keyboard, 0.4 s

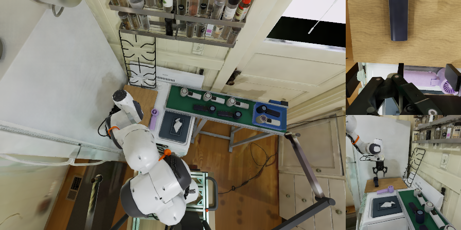R -251 985 309, 2 100 0, 17 0 98, 62. Camera 1152, -1 95 31, 100 1 0

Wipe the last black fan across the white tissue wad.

> a51 f15 s8 k1 q1 l5
